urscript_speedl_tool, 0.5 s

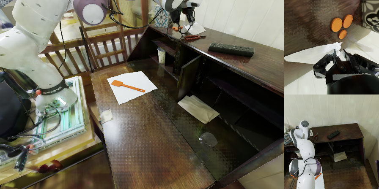R 309 235 895, 41 76 50, -17 -47 86, 33. Camera 523, -6 71 70, 100 8 0

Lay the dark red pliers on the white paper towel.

speedl(in_tool([0.000, 0.000, 0.000, 0.00, 0.00, 0.00]), a=5)
rq_move(159)
